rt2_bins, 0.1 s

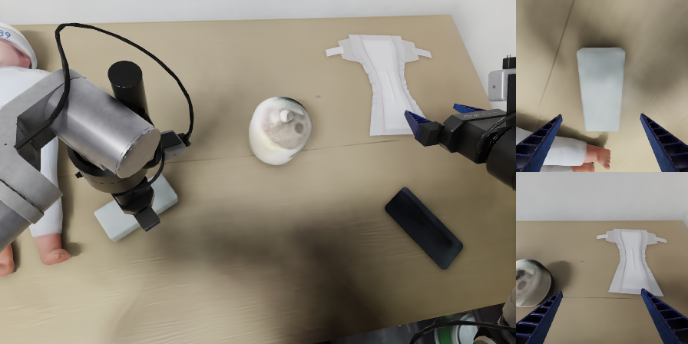R 437 -219 244, 81 13 -57, 16 -99 1, 103. L 329 322 87, 0 1 -100, -82 -57 0, 103. Camera 152 199 709, 34 -18 -93, -7 -98 16

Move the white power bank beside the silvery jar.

0 128 128 128 128 128 128 0 127 128 127 128 128 128 0
